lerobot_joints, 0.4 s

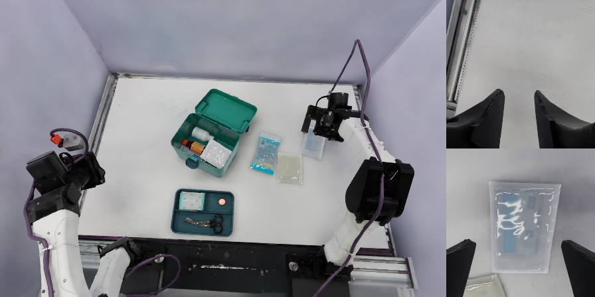R joints -4 122 94 -36 6 11, 477 -342 59, 43 -12 -89, -26 -96 0, 91. L joints 31 58 48 -38 10 10, 243 424 175, 66 20 -72, 28 -96 0, 34. Camera 49 10 866, 39 2 -92, 5 -100 0
{"right_j1.pos": -3.5, "right_j2.pos": 122.0, "right_j3.pos": 93.9, "right_j4.pos": -36.2, "right_j5.pos": 6.0, "right_j6.pos": 10.6, "right_grip.pos": 99, "left_j1.pos": 30.6, "left_j2.pos": 57.7, "left_j3.pos": 48.4, "left_j4.pos": -37.7, "left_j5.pos": 9.9, "left_j6.pos": 10.4, "left_grip.pos": 37}

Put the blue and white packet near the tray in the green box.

{"right_j1.pos": -3.8, "right_j2.pos": 123.5, "right_j3.pos": 91.9, "right_j4.pos": -32.7, "right_j5.pos": 6.8, "right_j6.pos": 12.0, "right_grip.pos": 100, "left_j1.pos": 30.6, "left_j2.pos": 57.7, "left_j3.pos": 48.4, "left_j4.pos": -37.7, "left_j5.pos": 9.9, "left_j6.pos": 10.4, "left_grip.pos": 37}
